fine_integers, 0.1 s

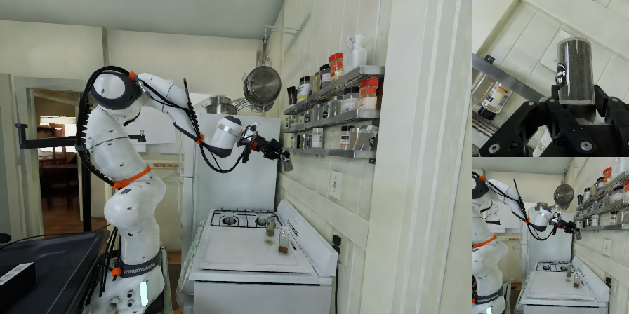R 569 -51 461, 72 -57 -39, 34 78 -52, 43. Camera 50 -588 506, 44 89 -8, 90 -44 5
56866,-5058,46080,704,20674,-8117,4335

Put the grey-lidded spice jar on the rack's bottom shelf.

57621,-9484,53076,-1361,20199,-10236,387
